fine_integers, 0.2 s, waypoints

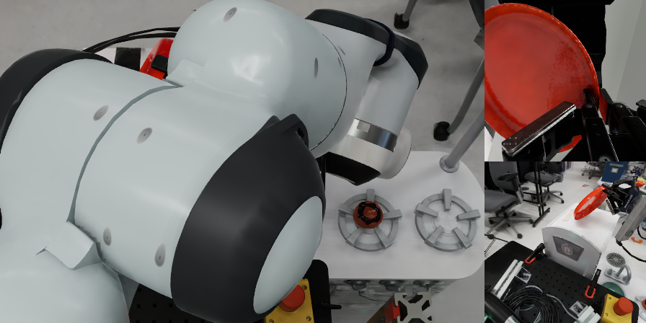R 537 -22 161, 31 94 11, 0 -12 99, 12. Camera 91 -146 808, 43 1 -90, 3 -100 0
53671,-2153,16091,3441,19325,21781,1176

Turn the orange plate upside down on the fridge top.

54047,-4951,15748,3215,18851,21624,1885
